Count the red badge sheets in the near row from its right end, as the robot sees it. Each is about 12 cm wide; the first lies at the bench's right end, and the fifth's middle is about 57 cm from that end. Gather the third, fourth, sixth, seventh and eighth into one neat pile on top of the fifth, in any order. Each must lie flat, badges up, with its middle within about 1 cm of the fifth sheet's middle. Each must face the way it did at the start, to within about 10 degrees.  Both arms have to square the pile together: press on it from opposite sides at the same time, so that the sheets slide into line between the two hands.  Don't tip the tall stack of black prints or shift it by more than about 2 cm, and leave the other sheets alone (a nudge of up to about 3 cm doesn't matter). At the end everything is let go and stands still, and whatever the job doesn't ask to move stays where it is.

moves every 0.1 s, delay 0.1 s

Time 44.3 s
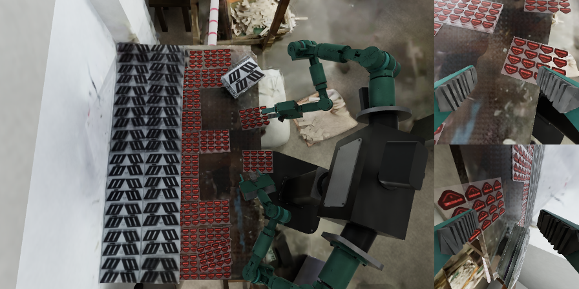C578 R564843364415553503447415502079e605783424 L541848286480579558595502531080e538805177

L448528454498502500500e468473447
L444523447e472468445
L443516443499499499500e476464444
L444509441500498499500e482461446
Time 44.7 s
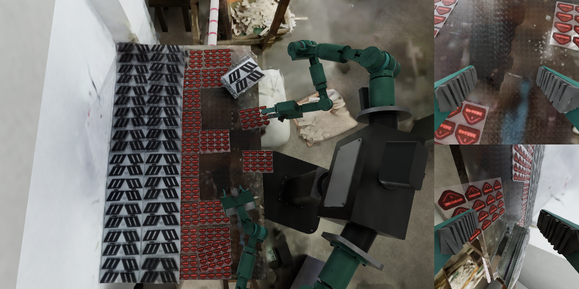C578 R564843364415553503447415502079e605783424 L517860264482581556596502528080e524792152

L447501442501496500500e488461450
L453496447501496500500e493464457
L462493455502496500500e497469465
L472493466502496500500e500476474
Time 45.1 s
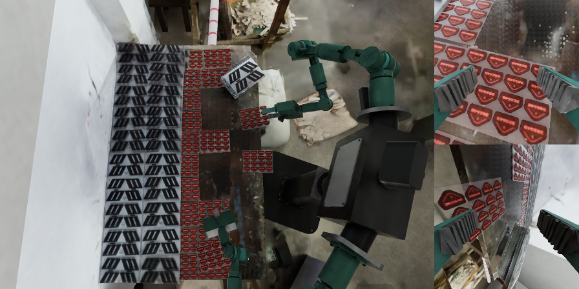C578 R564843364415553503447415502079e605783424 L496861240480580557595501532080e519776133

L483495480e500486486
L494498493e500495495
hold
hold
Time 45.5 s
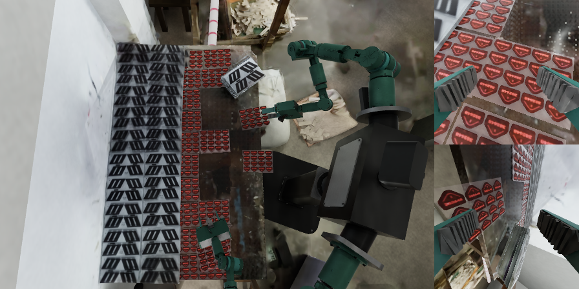C578 R564843364415553503447415502079e605783424 L489859232478579557594501535080e519770126

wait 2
R503504502500498500500
R506509504500497500500
R506510506500497500500
R506509505
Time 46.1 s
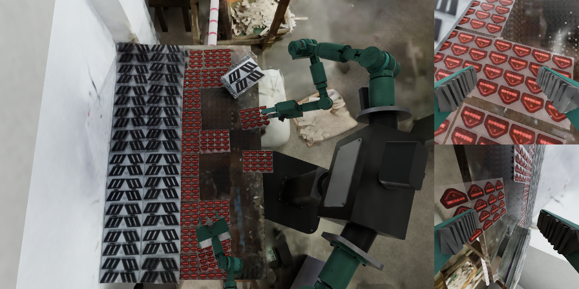C578 R565845364415553501447415501079e606783425 L489859232478579557594501535080e519770126

R506509505500497500500e498497502
R506510505500497500500e497496502
R506509505500497500500
R506509505500497500500
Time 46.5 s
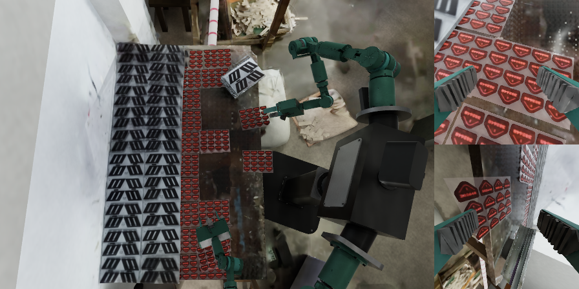C578 R568849367415553496447415498079e606781427 L489859232478579557594501535080e519770126

R506510505500497500500
R506510505500497500500
R506510505500497500500
R505510504500497500500
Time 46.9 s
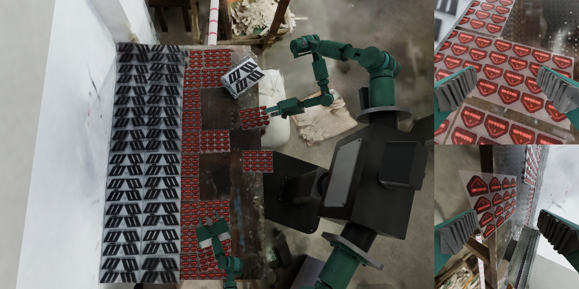C578 R570853369415553493447415496079e608780429 L489859232478579557594501535080e519770126

R502511502e497500498
R499511500500498500500e495501496
R494509498500496500500
R491508498500497500500
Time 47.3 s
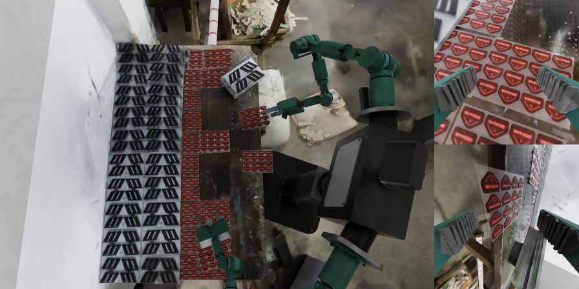C578 R571859370416553489447415494079e607780429 L489859232478579557594501535080e519770126

R490507498500497500500
R490506498500497500500
R489506498500497501500
R490506498
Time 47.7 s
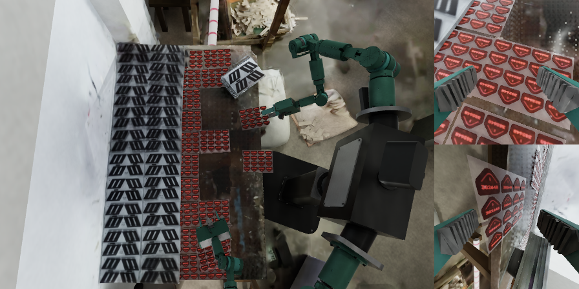C578 R566862369416553485448415491079e605779429 L489859232478579557594501535080e519770126

R495501499500499500460
R499496499500499500460
R500492500500499501460
R500489500500500502460
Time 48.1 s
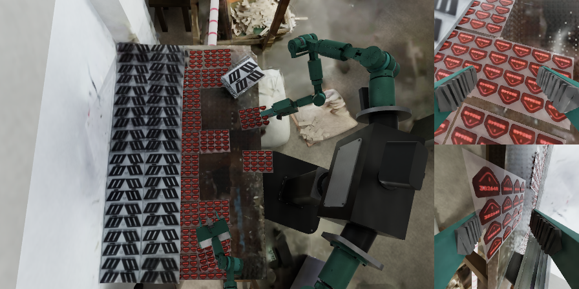C578 R564861368416552483448415491053e604778429 L489859232478579557594501535080e519770126

R499485500500500503460
R500482500499500504464
R500478501499500505476
R500476501499500506487
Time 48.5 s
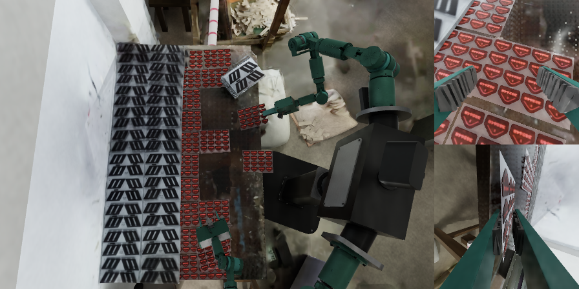C578 R564854368414548483453412491008e605777430 L489859232478579557594501535080e519770126

R500475500498500507500
R500475500498500507500
R500479500499500506500
R500483499499500504500
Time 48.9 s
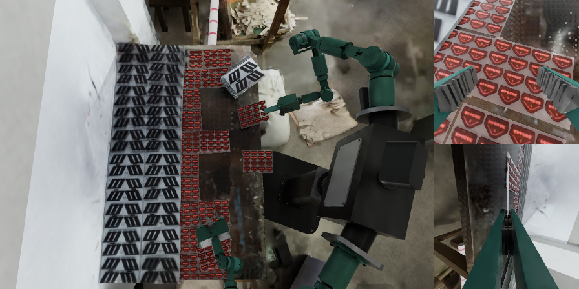C578 R564843368409538482462408494002e606776432 L489859232478579557594501535080e519771126

R500491500
R500498501
hold
hold
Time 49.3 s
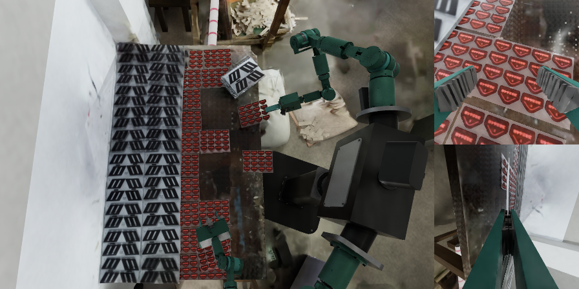C578 R564840368408536482464407494002e606776432 L489859232478579557594501535080e519771126

hold
R488504493501500501499e496505493
R458513474504500503499e485513476
R424518454504502504499e474520457
R405514440501506503499e468521442
R406506435498508500499e468517436
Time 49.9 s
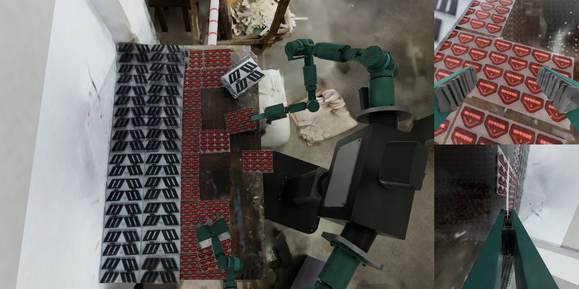C578 R546846358407534485467406490002e600780423 L489859232478579557594501535080e519771126

R425499441495507497499e474509444
R455497462495504497499e484503464
R484498485497502498499e494500487
R498499497
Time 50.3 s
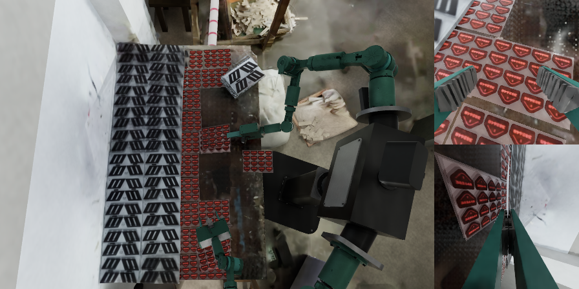C578 R514846335407535492465406498002e589784401 L489859232478579557594501535080e519771126

hold
hold
hold
R499506500
R499512500
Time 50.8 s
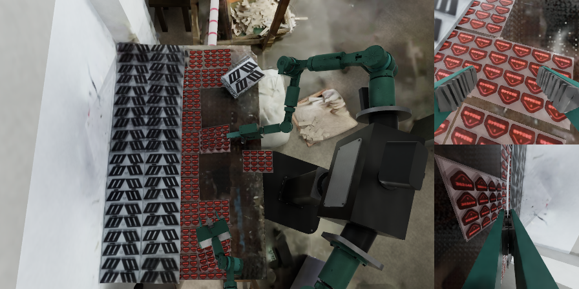C578 R514847335407536493464407498002e589785400 L489859232478579557594501535080e519771126

R500513499500499500540
R500512499500499500540
R499507499500500500540
R498502499500500500540
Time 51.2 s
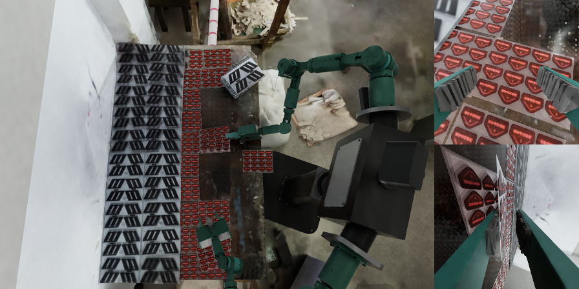C578 R513852335407536493464407498027e591786399 L489859232478579557594501535080e519771126

R497500499500500500540
R497500500500500500536
R497499500500500500524
R497500500500500500513
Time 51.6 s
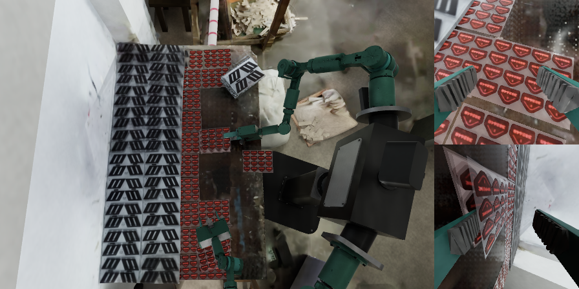C578 R513852334407536492464407497072e590786398 L489859232478579557594501535080e519771126

R496502500500500493500
R496503499501500486500
R494501500501500485500
R495503500501500485500
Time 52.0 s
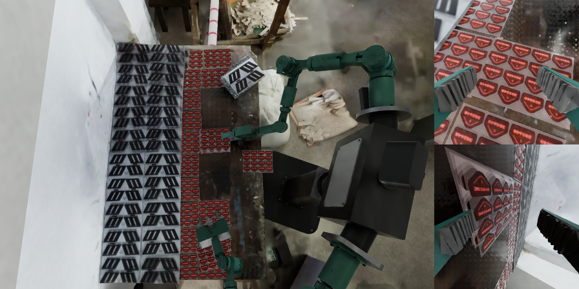C578 R511854334413549493451413496079e586781399 L489859232478579557594501535080e519771126

R498503500501500485500
R502503500501501485500
R507500501500501492500
R510498501
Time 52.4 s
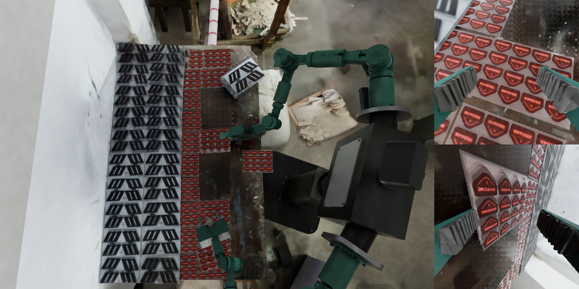C578 R511855334425566494434425495079e580773400 L489859232478579557594501535080e519771126

R513493501
R513487501
R518472496
R523458491
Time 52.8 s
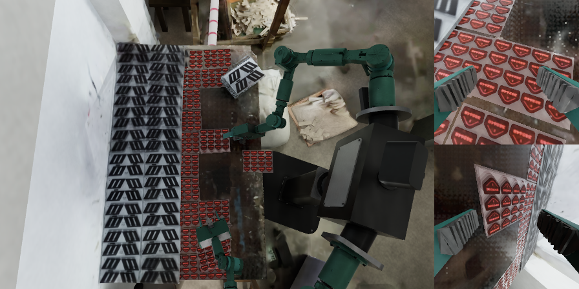C578 R517850334426567494434425495079e580771402 L489859232478579557594501535080e519771126

R513475494
R502495499
hold
hold
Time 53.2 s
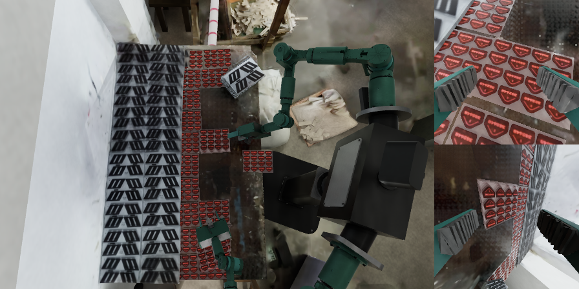C578 R522841332425566493434425495079e579769402 L489859232478579557594501535080e519771126

R505504497501500500500e501504496
R520516490503499500500e505519486
R539528480505499502500e513536473
R555531470505500504500e522549460
R567523461503500505500e532553453
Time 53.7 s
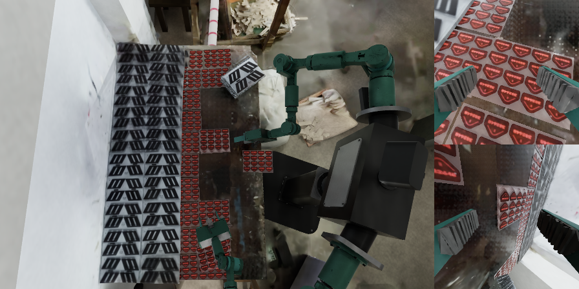C578 R533849327424564498436424491079e583779394 L489859232478579557594501535080e519771126

R572511456500501507500e540551450
R571498456496503508500e544545450
R564488462494504507500e543534455
R550485472494505505500e536523465
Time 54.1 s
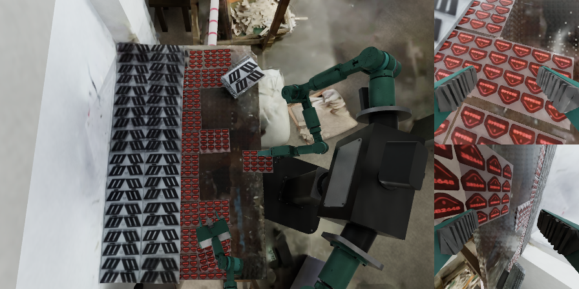C578 R563852309417556500444417494079e599798374 L489859232478579557594501535080e519771126

R530489483495503502500e523513479
R511496493e508504493
R502499500
hold
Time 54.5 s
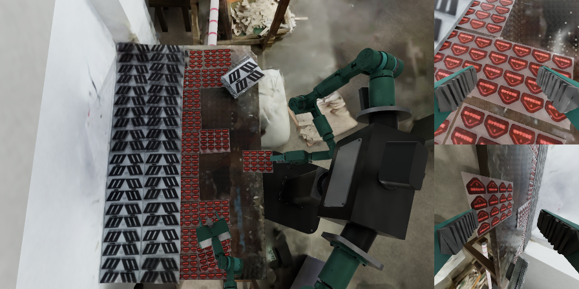C578 R574848304415553500447415500079e608804366 L489859232478579557594501535080e519771126

hold
hold
R501505500
R501511501
R501512501
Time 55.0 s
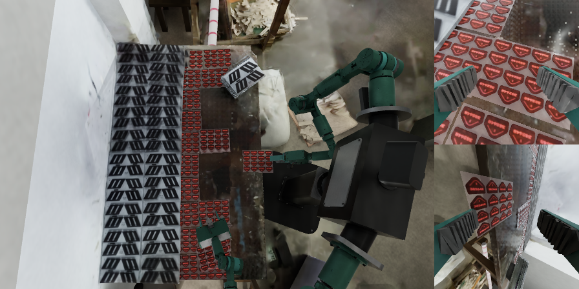C578 R573849304415553500447415501079e608804366 L489859232478579557594501535080e519771126

R502512501
R502511501e511506503
R501511501e512507504
R499512501
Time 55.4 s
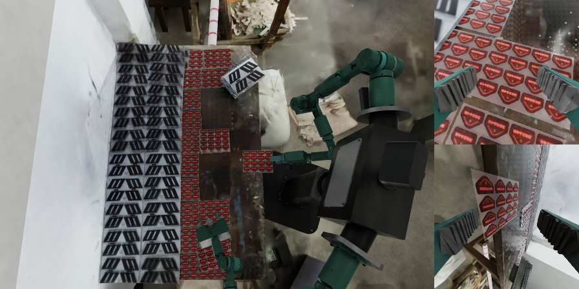C578 R574855304415553499447415501079e611806367 L489859232478579557594501535080e519771126

R498512501
R494509501
R491507500
R491507500
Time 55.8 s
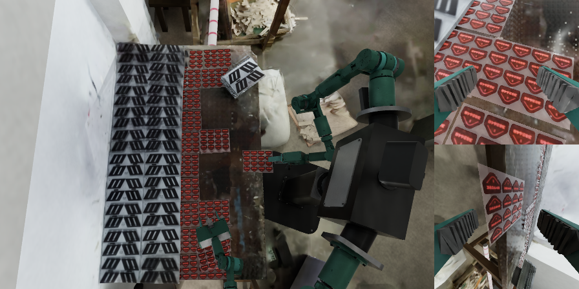C578 R573859304415553499447415500079e612807368 L489859232478579557594501535080e519771126

R490507500e503502503
R489506500e503502503
R490506501
R495501501500500500460
